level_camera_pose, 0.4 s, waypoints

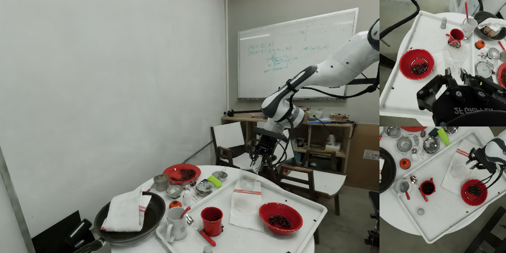R 285 420 784, -50 79 -36, -74 -18 65, 25. Camera 627, -1 25 97, 100 6 0
R571605446450579464426482565025

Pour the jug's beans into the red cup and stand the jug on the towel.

R576627449441563449434499575000
